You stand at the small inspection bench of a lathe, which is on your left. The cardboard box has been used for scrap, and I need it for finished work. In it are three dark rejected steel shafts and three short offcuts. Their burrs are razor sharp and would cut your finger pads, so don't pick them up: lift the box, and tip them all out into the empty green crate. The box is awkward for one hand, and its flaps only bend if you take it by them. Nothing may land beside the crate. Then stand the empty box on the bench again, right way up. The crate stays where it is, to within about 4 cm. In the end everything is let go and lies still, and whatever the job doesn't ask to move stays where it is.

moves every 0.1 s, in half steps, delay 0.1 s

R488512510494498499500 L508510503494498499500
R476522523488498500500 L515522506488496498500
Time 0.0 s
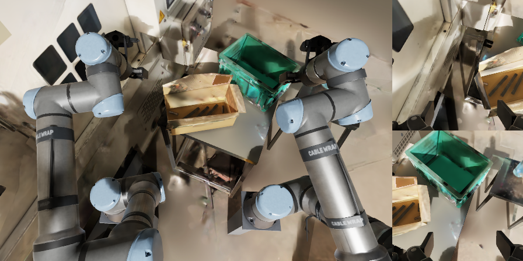C563 R597667383504589546600498495087 L448668392501588547600501494087

R450548547476494498500 L530546515476492498500
R428570568466490499500 L543568521464490498500
R405596588454488499500 L558594528452486496494
R388616604443484499500 L568614533444484497494
R381634611438484498500 L574630534438482496483
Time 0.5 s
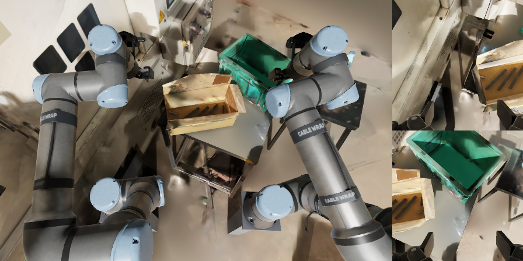C563 R587677392503595531600497500087 L453678395501595531600499499087

R377646614434482498500 L578642535434482496483
R379660610434482498500 L576654532432480495475
R382668607432482497500 L574662532432480495475
R394678596434482498500 L566672529434482496477
R403686588436482498500 L561680524436482496478
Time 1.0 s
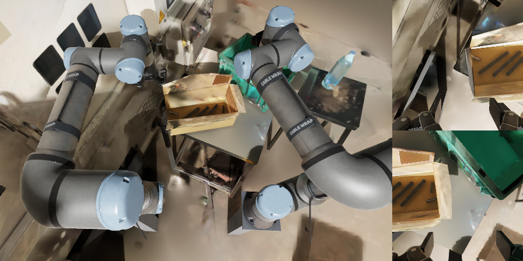C563 R570699409503600497599497510087 L464700400502600497600498510057

R424678569445486499500 L550672518446484497490
R441668551456488499500 L538664514454486497492
R462638532470492499500 L525634508468490499500
R477610519480494499500 L515608504478494499500
R486574510488496500500 L508572501488496498500
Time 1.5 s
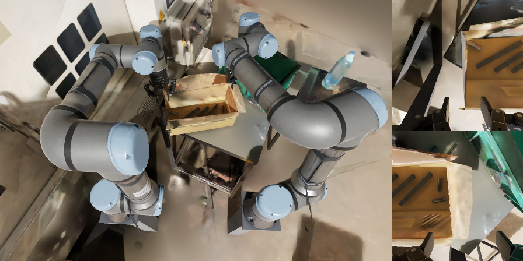C563 R560724418505596473599500517087 L471724403505596473599500517048

R493546505494498501500 L504546499494498499500
R496526501 L502524498
R498514502 L502512500
R500506500 L500506500
R500504500 L500504500
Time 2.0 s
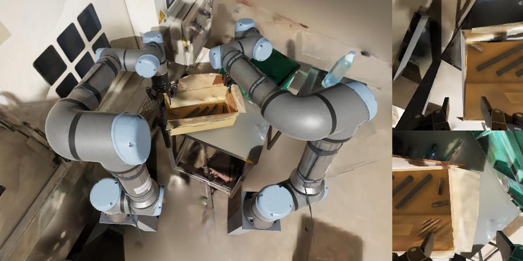C563 R559729419505595470598500518087 L471729403505595471598500518048

hold
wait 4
R500510500 L500510500
R500522502 L500522500
R500548502 L500548500
R500570502 L500570500
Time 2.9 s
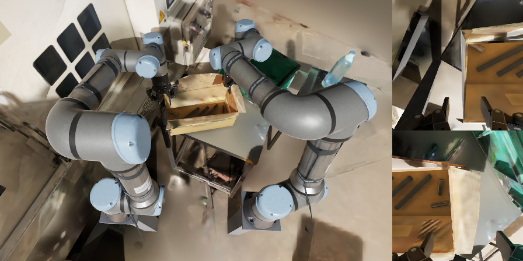C563 R559731419505595470598501518087 L471731403506595471598500518048

R500582502500500500489 L500582500500500500483
R500586502500500500489 L500588500500500500483
R500574500500500500486 L500574500500500500478
R500562500500500500486 L500562500500500500478
R500542500500500500492 L500540500500500500492
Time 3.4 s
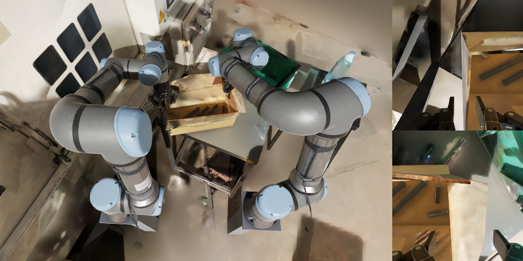C563 R559743419505595470598501518076 L471743403506595471598500518031

R500526500 L500524500500500500495
R500514500 L500514500
R500506500 L500506500
hold
hold
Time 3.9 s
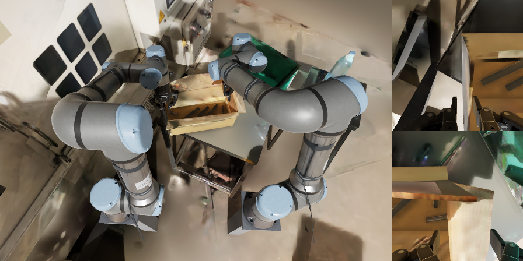C563 R559746419505595470598501518073 L471746403506595471598500518026

hold
hold
R500498500500500500460 L500500500500500500474
R500498500500500500460 L500500500500500500474
R500498500500500500460 L500500500500500500474
hold
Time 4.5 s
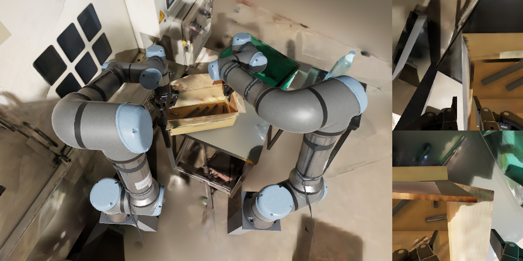C563 R559746419505595470598500518057 L471746403506595471598500518008

R500498502500500500460 L500500500500500500489
R498498502500500500460 L500500500500500500495
R498498502500500500460 L500500500500500500495
R498498502500500500460 L500500500500500500495
hold
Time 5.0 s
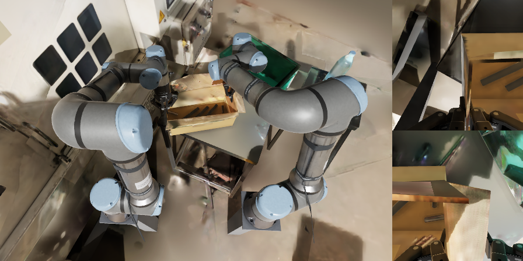C563 R559746419505595470598501518050 L471746403505595471598500518005

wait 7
R500484498 L502480500
R500464498502500498490 L502462500
R505420493507502497490 L506426503506504499495
R510380489513504496490 L509390509511506496495
R519340481519510493490 L518362515521510493495
R528310474526512492490 L527344522528514490495
R541292470532516489490 L542336531534516487495
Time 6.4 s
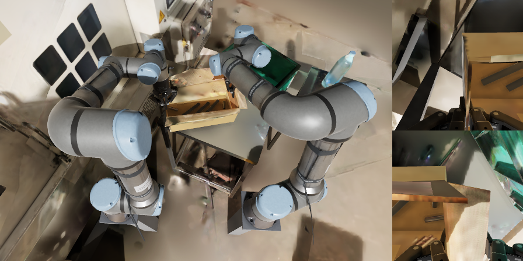C563 R561727417506597477599497514050 L472731404507597476599497515005

R552284468539518486490 L552332541539518484495
R567282472541522484490 L572336554544518479495
R581284476545524483490 L589340567545520475495
R601294488546526481490 L614352587547520471495
R618304498546526479490 L633360604545522469495
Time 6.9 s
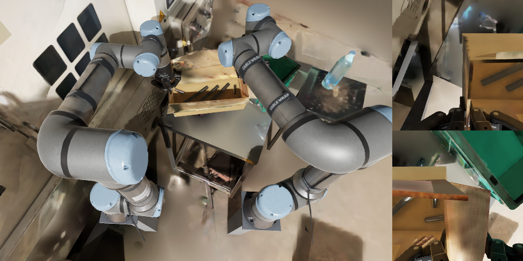C563 R570698414512599495599488503050 L481710411514599494599486505005

R632324513544526479490 L653378620545522469495
R642340525544526477490 L666392630544524468495
R646360535542524476490 L675410637543524470494
R647376542542524476490 L680422642541522472494
R648390550540522476490 L683436647541522472494
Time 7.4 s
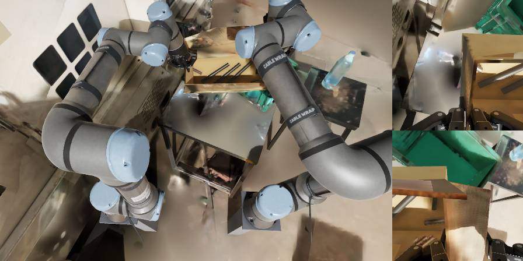C563 R590673417524596515597478487050 L504694430530595513595472489006

R647400556541520474490 L687446649541520472494
R644410561541518472490 L689456652543518470493
R644418565541518470490 L689462652544518468493
R640428573542514468490 L689472652544514468493
R639436579542514468490 L686478653544514466493
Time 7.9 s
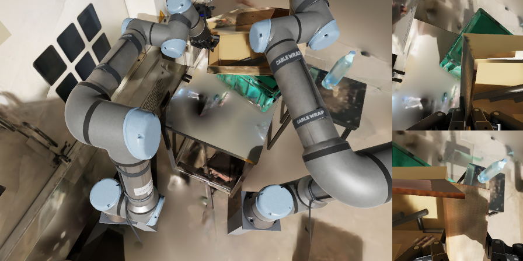C563 R611659426539586532591469472050 L531688453545584529589462473006

R638450589542510468490 L684486653542510466494
R637458595540508468490 L682494655540508466494
R636468603540506468490 L680500656540506466494
R637474609538504468490 L680506656538504468494
R632484610535502469490 L670510651535502469494
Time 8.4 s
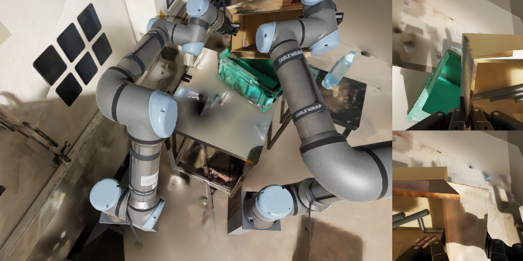C563 R631652441554570547584462461050 L558688477559568543580455461006

R628490612531500469490 L663514645533500471494
R610496597526500474490 L638514623526498474494
R594500584522500477490 L617514604522498477494
R566502557515500484490 L582508570515498484494
R543500535509500491490 L552502543510500489494
